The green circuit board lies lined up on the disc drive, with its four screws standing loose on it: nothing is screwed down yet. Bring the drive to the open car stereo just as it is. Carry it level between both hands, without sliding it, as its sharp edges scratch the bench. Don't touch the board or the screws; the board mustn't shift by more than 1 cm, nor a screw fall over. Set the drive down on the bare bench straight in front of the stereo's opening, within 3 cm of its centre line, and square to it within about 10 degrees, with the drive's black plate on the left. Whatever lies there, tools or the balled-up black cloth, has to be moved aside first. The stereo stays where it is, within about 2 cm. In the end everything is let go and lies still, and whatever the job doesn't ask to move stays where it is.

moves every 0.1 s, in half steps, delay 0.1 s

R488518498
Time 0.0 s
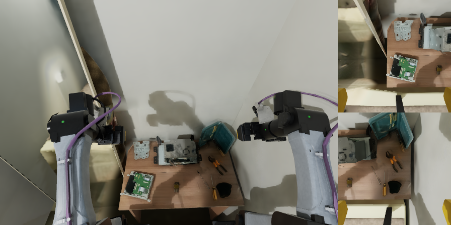C548 R582627342494588548600504505093 L443627336502589546600495505093

R476534497
R463556493502500502495
R450556493508502503495
R454546498512504504500
R455544504514504502500
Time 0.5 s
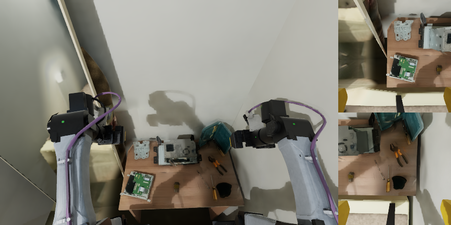C548 R575639338492590543600506506089 L443627336502589546600495505093

R456550508514506502500
R453558508512506502500
R451556507514506504493
R452554510514508504493
R452554510516508504500
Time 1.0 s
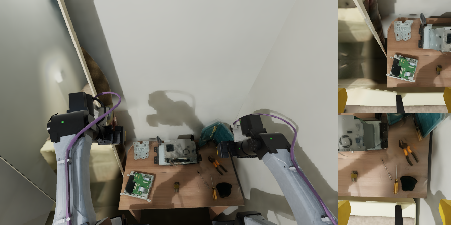C548 R566652336491590543600507507084 L443627336502589546600495505093

R452554510516508504500
R450556509515508506500
R450554509515508506500
R450554511515508506492
R448554511515508506492
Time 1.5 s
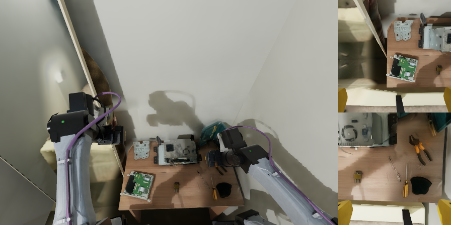C548 R556667334490589543599508507081 L443627336502589546600495505093

R448556513513510506500
R448560513513510508500
R448564511511510508500
R448564509511508508500
R446562511511508508493
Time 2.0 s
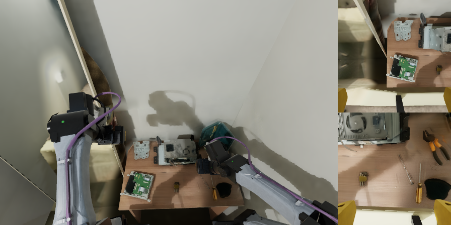C548 R546682333489589545599509507075 L443627336502589546600495505093

R444564512511508508493
R444564510513508508500
R442564510513508508500
R444562510513508508500
R442560512513508510500
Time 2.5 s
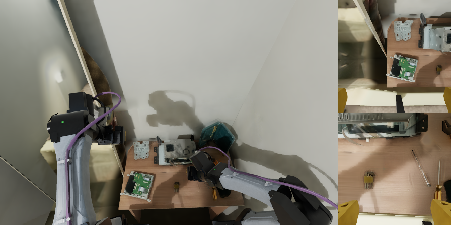C548 R535697331488588545599510507069 L443627336502589546600495505093

R442562510513508510493
R442562508513508510493
R443564506511506510500
R445564506511506510495
R445564506511506510495
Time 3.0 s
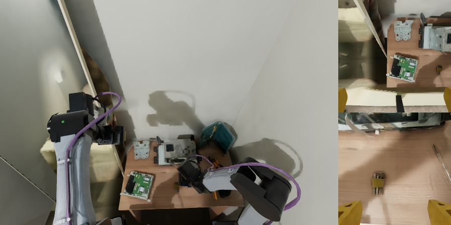C548 R525712330487588546599512506061 L443627336502589546600495505093

R440562508513506510500
R442560512511506508500
R443552518511506508500
R450544523511506508500
R465528519509506505500
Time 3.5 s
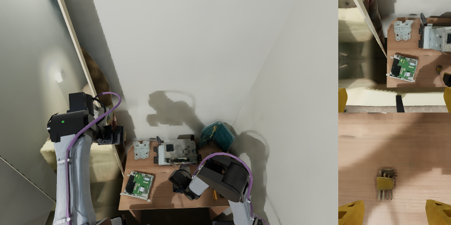C548 R518728328487588546599511506058 L443627336502589546600495505093

R476526515506504503500
R482524512504504499500
R486526510
R489524507503502494500
R491520505
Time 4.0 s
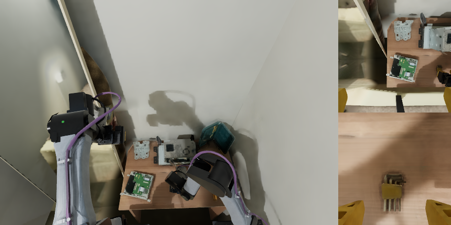C548 R515734329488588547599511504058 L443627336502589546600495505093

R491518505503502496500
R495520503501502494500
R495520503501502494500
R495518503
R500512500
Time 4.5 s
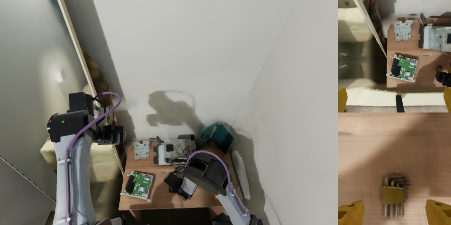C548 R514738330489588546599510504058 L443627336502589546600495505093

R502508500
R500504500
R500504502
R500504502
R500504500
hold
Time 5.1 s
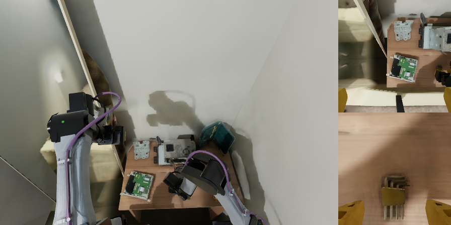C548 R514739330490588546599509503058 L443627336502589546600495505093

hold
hold
hold
hold
hold
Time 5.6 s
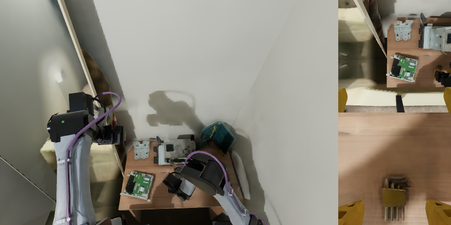C548 R513739330491588547600509503058 L443627336502589546600495505093

hold
R500508500496498497500
R500514500
R500516500497498495500
R502518498495500495500
R500518498495500495500
R500518500497500495500
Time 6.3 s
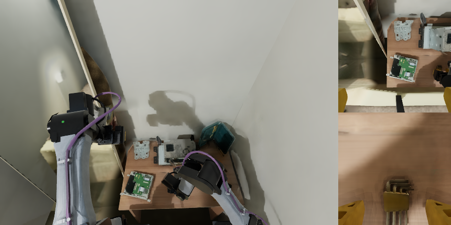C548 R512741331491588547600508503058 L443627336502589546600495505093

R505518497495498495500
R509520493495498493500
R507518493495498495500
R507520495495500495500
R507520495497500495500
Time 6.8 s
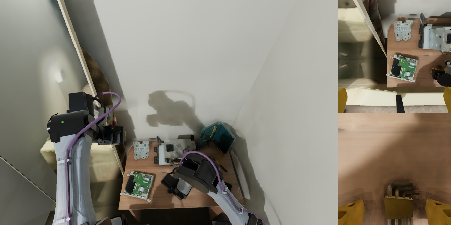C548 R512745331493588546600507503058 L443627336502589546600495505093

R505518497
R507518495
R505518497496498497500
R500500500500500500500
R500500500
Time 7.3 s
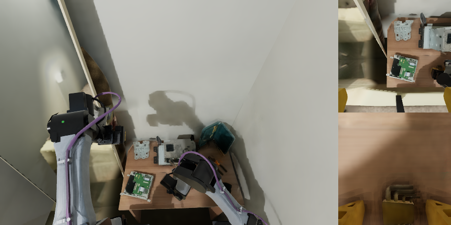C548 R512747331494588547600505503058 L443627336502589546600495505093

hold
hold
R502502498498500500460
R500500498498500500460
R500500498498500500461
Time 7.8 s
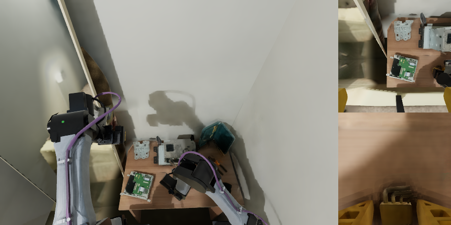C548 R512747331494588547600505503037 L443627336502589546600495505093

R500500498498500500466
R500500498500500500466
R500500498500500500466
R500482500501500504490
R500466498503500506490
R500440498505500509490
R498412502508500513490
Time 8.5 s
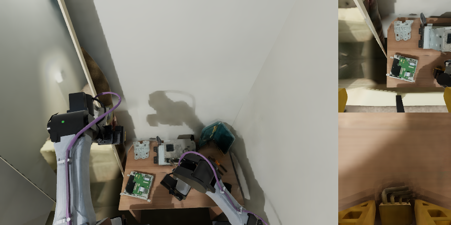C548 R513746331495588547600505503035 L443627336502589546600495505093

R491424505508500513490
R494452503505500509490
R503484496
R509494493
R509494493
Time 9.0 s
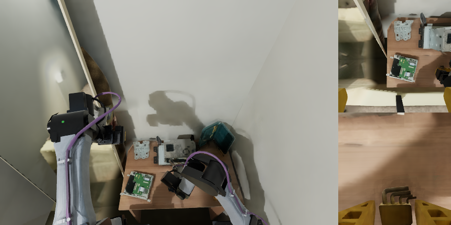C548 R511736332489586550599511503036 L443627336502589546600495505093

R509494493
R505492495
R500490500
R494490503
R496494501
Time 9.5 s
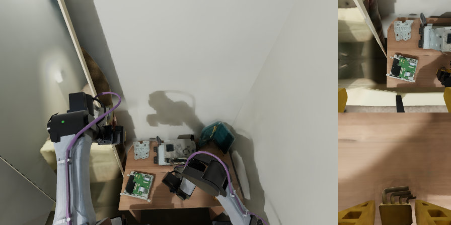C548 R512736331490586549600509503036 L443627336502589546600495505093

hold
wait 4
R522498503500498500490
R546498504500496500490
R568498505502492500490
R574496518506490501490
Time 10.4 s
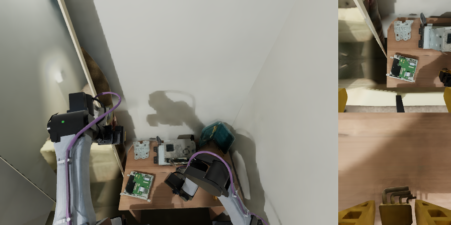C548 R518736329492588547600508503036 L443627336502589546600495505093

R563492525510488503490
R556488530511484506490
R554486532511482508490
R558486532511482508490
R530486530511482506490
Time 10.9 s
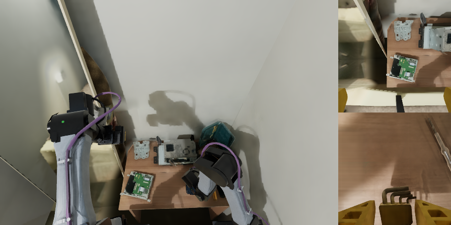C548 R537737328494589545600505504036 L443627336502589546600495505093

R530486530513480506490
R538486534513480506490
R560488533513482506490
R543490528512484504490
R533492541512478502490
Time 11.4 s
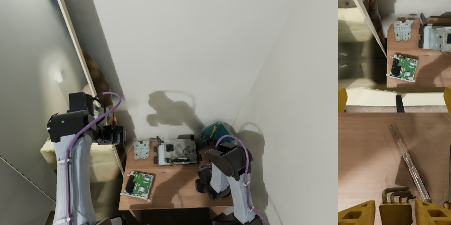C548 R551736330492589546600506506036 L443627336502589546600495505093

R533494555512476502490
R551496566510476499490
R543496585510478499490
R519498598510472497490
R506500600506472497490
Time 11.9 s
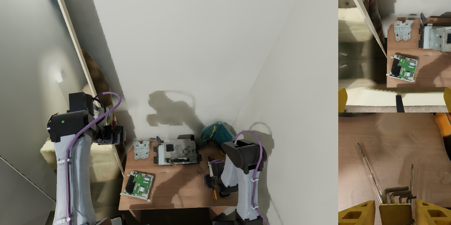C548 R562735339490587548599505511036 L443627336502589546600495505093

R502516585501474496490
R507530566494480497490
R506542545490484497490
R503544523488486498490
R501546510486488498490
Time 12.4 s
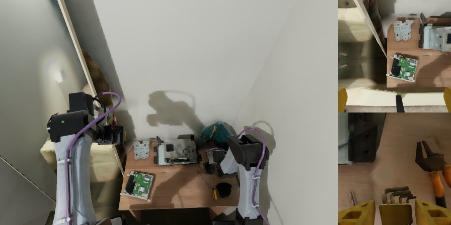C548 R563736357487585551598503520036 L443627336502589546600495505093

R501546504488490498490
R502546502488492498490
R502542500490494501490
R502534502492496501490
R501532504494496501490
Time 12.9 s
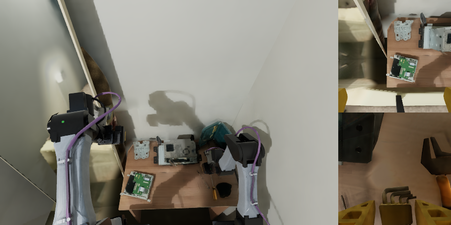C548 R562741357487588545597503523036 L443627336502589546600495505093

R502534502494496501490
R502538500494496501490
R502536500494496501490
R502530500494496501490
R502522502496496501490
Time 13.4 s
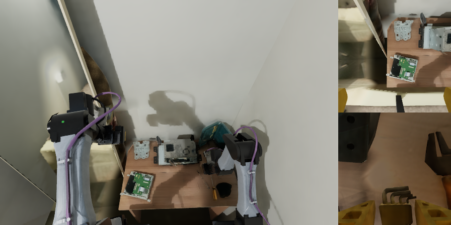C548 R563744357487589543597504523036 L443627336502589546600495505093

R502520502498496502520
R502520500498496502520
R502520500498496502518
R502516502
R501506504
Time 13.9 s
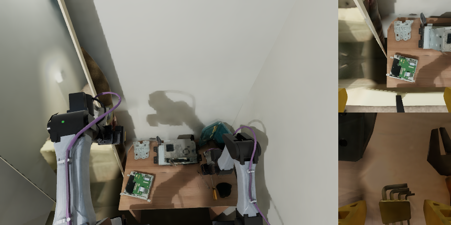C548 R563747357486590541597504523054 L443627336502589546600495505093

R499500506
hold
hold
hold
hold
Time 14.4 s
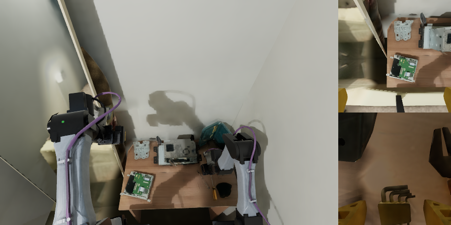C548 R563747357485590541597505524054 L443627336502589546600495505093

R500476502506500501500 L499522496497492495500
R500450502510500499500 L499544492491486491500
R498426486512500504500 L498570486486476484490
R493404475515498506500 L496576483488470482490
R491414479515498508500 L496558487494470485494
R487436460509496511500 L497550492498472486493
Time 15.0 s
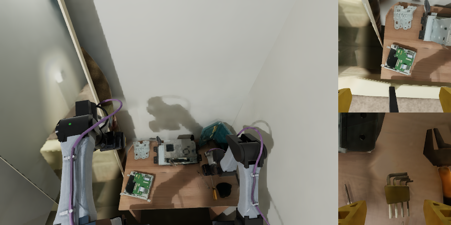C548 R563738354484588544597505525054 L443639333504594535598490516084

R482454441504496515500 L497546495498472486493
R480458423500496518500 L497556492496470483500
R463458430501496520500 L499560492494470483494
R445458444503496525500 L499562490494470483494
R434460450503496525500 L499558492496470483500
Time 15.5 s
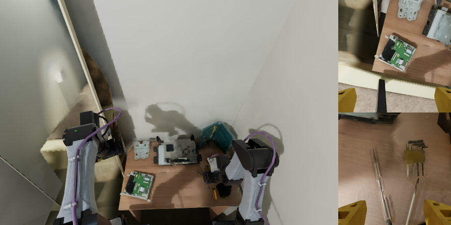C548 R559731339475588540595515528054 L443653330507596527592484535072

R417466456503494525500 L499560492495470481493
R410470461501496524500 L501560492495470481493
R407474469501500524500 L503562492495470481500
R407474475501502524500 L503566492493470481493
R406474479501504524500 L501570492491470481493
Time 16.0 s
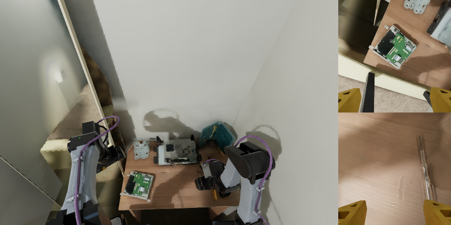C548 R545729330463586535591525534054 L442665327511597523584479550063

R406476481499506522500 L501572492489470480500
R408478481497506522500 L501574492489470480493
R407480485497508522500 L503574490489472480493
R408482493499508522500 L503572490489472480500
R406484495499508522500 L503574490489470478493
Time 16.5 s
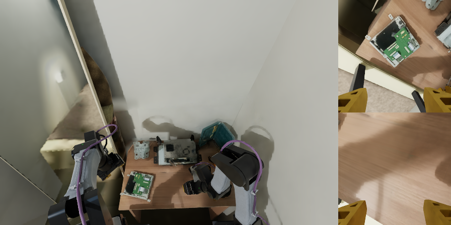C548 R527726323452582530586537536054 L442679324517597517571476566052

R408486491497508520500 L503574490487470478494
R407486489497508520500 L504574488487470478500
R407484489497506520500 L506572489487470480493
R407486489497506520500 L506572487487470480493
R409486489497506520500 L506572485487472480500
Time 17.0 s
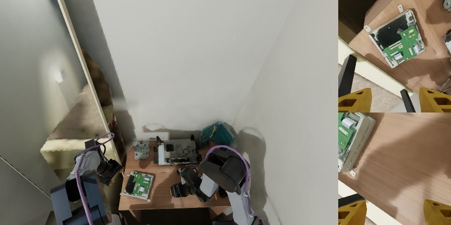C548 R509725319442578525580547537054 L441693323524596512556476579041

R405486489497506520500 L506574485487470478494
R405484487497506522500 L506574483487470478494
R403482487497506522500 L508572483487470478500
R403482485497506522500 L508572483487472478493
R403482485497506522500 L510572485487472478493
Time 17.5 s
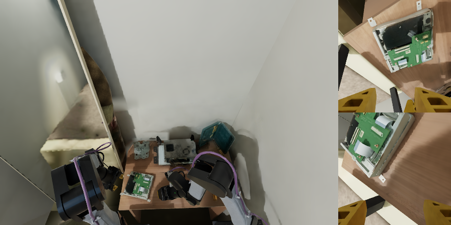C548 R492725315434573520574557537054 L441707320533594508539479590032

R403482485497504522500 L510570483487470478500
R411494486497504520500 L512568484485476480500
R423500487498504518500 L512560486484480482500
R435504489498504516500 L514552488484486482500
R450500493498506514500 L509534493490488486500
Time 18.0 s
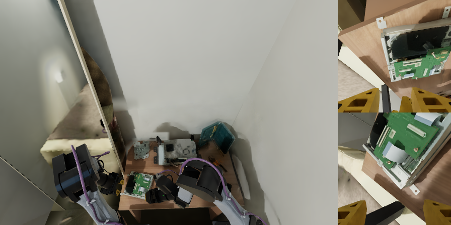C548 R476726311428567516568564536054 L441721317541591504524484596027

R462500497499506510500 L504526501491492489500
R472502500501506508500 L506522501491494489500
R478506499501504504500 L508522497490494486500
R480506497 L511520491490496486500
R480504497502504502500 L512516489489496488500
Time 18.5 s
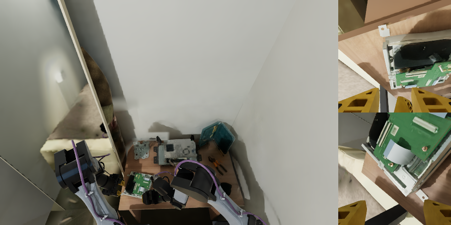C548 R472730310427567515567566534054 L441727318544590502521488597027

R482506498 L512516489489496488500
R484508498 L512516489489496488500
R488508498500506500500 L512514489489496488500
R488502498 L512508488491496489500
R486494498 L512502489491496491500
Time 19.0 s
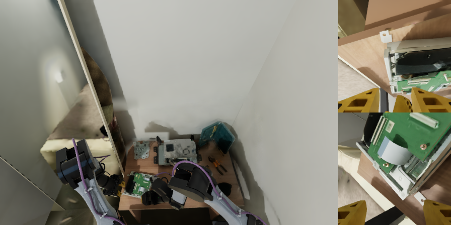C548 R471732310427567514568566533054 L441731318546589499521490597027

R490494497 L514498488493496491500
R493496495 L514498488493496491500
R492496497 L514498486491496491500
R494496497 L514498486491496491500
R496496501 L514498486493496491500
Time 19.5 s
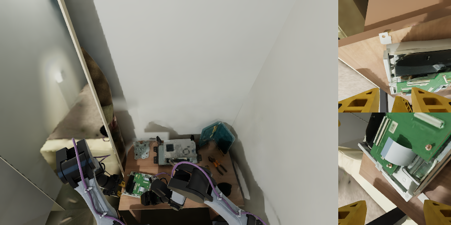C548 R470732310428567515568566533054 L441731318546589499521490597027

R497496504 L512496488493498491500
R497496504 L510496487493498493500
R496496501 L510496487495500495500
R496496501 L507496491
R496496501 L505498495
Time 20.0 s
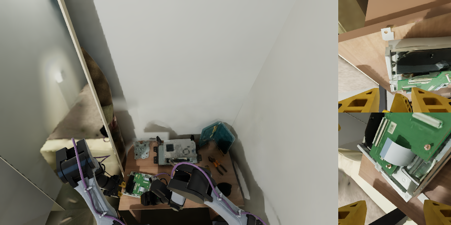C548 R470732310428567516569565532054 L442731317549587498519491598027

R496496499 L503498494
R496496499
R498496500
R498496500
R498496500
hold
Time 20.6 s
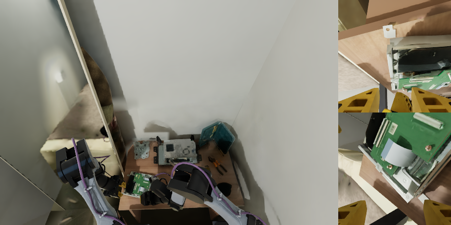C548 R470732310428567516568566532054 L442731317549587498519492598027

hold
hold
hold
hold
hold
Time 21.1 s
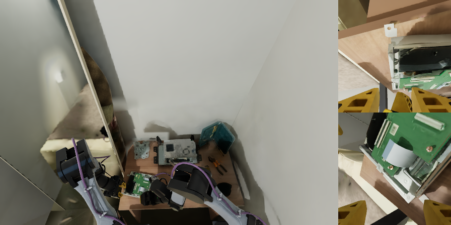C548 R470732310427567517568566532054 L443731316550587497519492598027

hold
R500508498 L498514502498500500500
R500516498500498498500 L498526502494500497500
R500516498 L498526502
R502524498499498496500 L495532503494500497500
R502526498499498494500 L493530509
R502528498499498494500 L492532511498500500500
R505524497499498494500 L493526509
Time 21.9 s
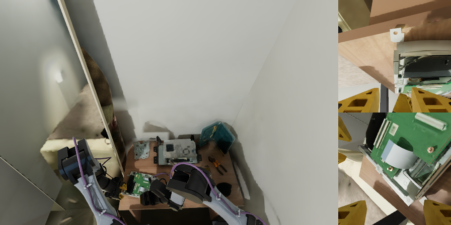C548 R469733310427567517568566532054 L444735315552585493519496598027

R509526495497498494500 L490524511500500500500
R509528495497498492500 L490524513
R509528495497498492500 L488528514500500500500
R509530495497498492500 L490530511
R511530493497498492500 L490528511500500500500
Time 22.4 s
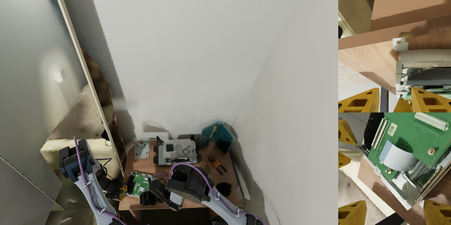C548 R468734311427567517568566532054 L443739315554584491518499598027

R513530494497498492500 L493520509
R511526493497498492500 L492516511
R509520495497498492500 L492512513
R509520495499498494500 L492512511
R511520493497498492500 L492512511
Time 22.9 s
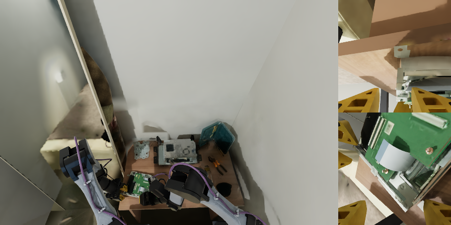C548 R468735311428567516568566532054 L444740315554583491518499598027

R513522494497498492500 L492512511
R511516495499498494500 L492510511
R507510495 L495508509
R506506497 L495504507
R504502499 L497504504
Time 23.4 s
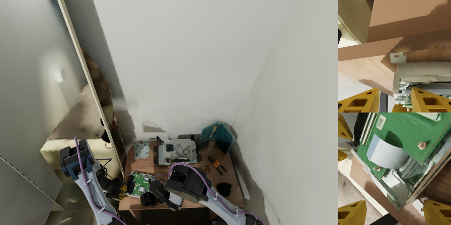C548 R469738310429569516570564532054 L443741316554584491518499598027

hold
hold
hold
hold
hold
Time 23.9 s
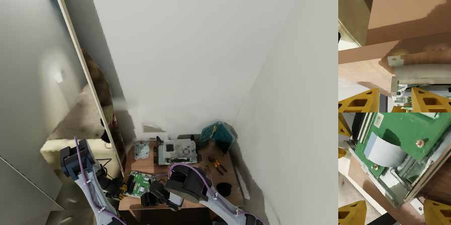C548 R470738310430569515570564532054 L442741316554584492518498598027

R500502500 L500502498498500500485
R498504500 L501504496498500500485
R496506499 L501506496498500500490
R496508499 L501506496
R494506499 L500506500
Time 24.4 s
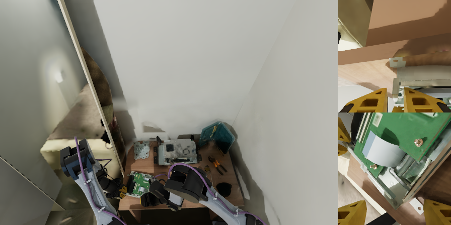C548 R470739310430570515570563532054 L443742316554584491518499598011

R492504499 L498506502
R492502501 L498506502498500500500
R492500501 L498504502
R492500501
R494500501
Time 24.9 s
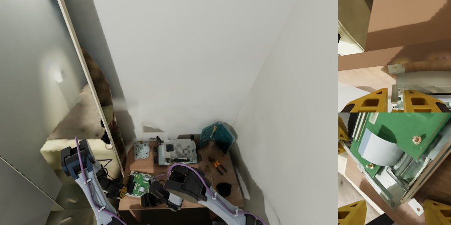C548 R470739310430570515570563532054 L442743316554584491518499598010

R494500501 L503498496
R494500501 L503498496
R496498501 L503500496
R496498501
L503498496
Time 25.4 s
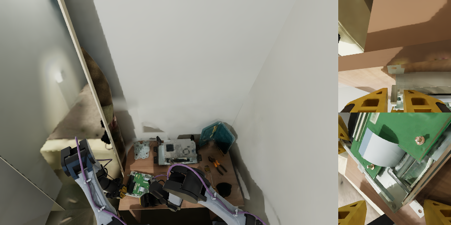C548 R469740310430570515570563532054 L442743316554584491518499598010

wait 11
L500500498500500500490
L500500498500500500490
hold
hold
hold
L505490495494502499496
R498502500 L507482491486502498496
R498504502 L506474489482502501496
